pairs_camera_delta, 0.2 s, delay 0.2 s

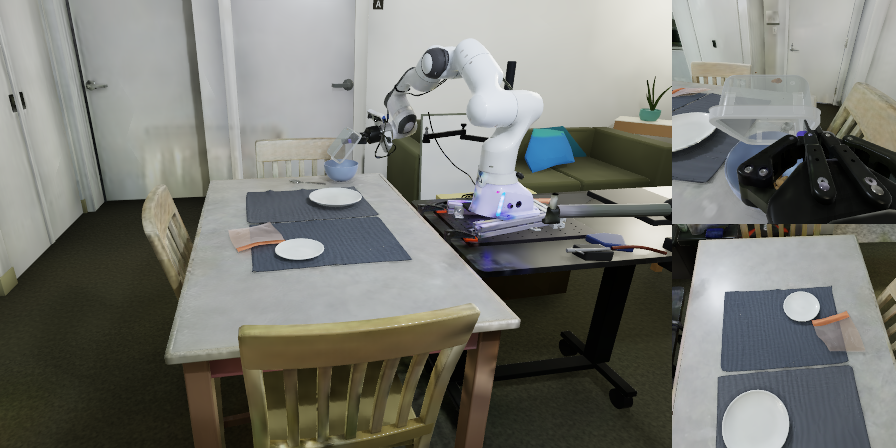R 36 -360 2006, -92 26 -31, -39 -37 84, 4. Camera 574, 0 -93 -37

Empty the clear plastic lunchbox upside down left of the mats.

position x=+0 y=+12 z=+1 rotation rx=-1.3 ry=-0.1 rz=-1.1 grip=-4
